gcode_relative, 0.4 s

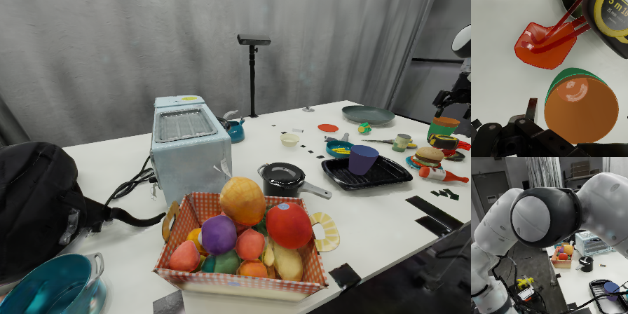R 428 -583 108, -2 2 -100, 81 59 0, 88. Camera 398 525 403, 67 -52 -53, -63 -78 -3

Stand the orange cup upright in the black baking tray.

G91 G1 X-0.5 Y-0.2 Z-8.8 A0.0 B-0.1 C0.2 S87.6
